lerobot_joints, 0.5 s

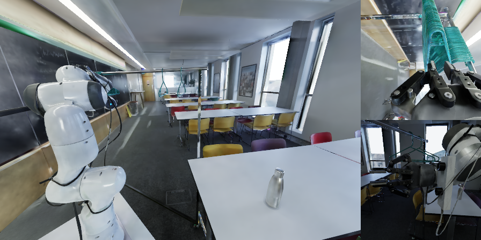R joints 51 -3 16 -105 134 155 -41, 692 -267 647, 99 -9 7, -7 -5 100, 24. Camera -514 35 732, 65 -70 -28, -74 -67 -3
{"j1.pos": 51.0, "j2.pos": -2.7, "j3.pos": 15.6, "j4.pos": -105.4, "j5.pos": 133.9, "j6.pos": 154.6, "j7.pos": -41.5, "grip.pos": 27}

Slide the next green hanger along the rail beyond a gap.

{"j1.pos": 52.3, "j2.pos": 3.3, "j3.pos": 17.0, "j4.pos": -97.7, "j5.pos": 136.5, "j6.pos": 159.1, "j7.pos": -45.2, "grip.pos": 28}
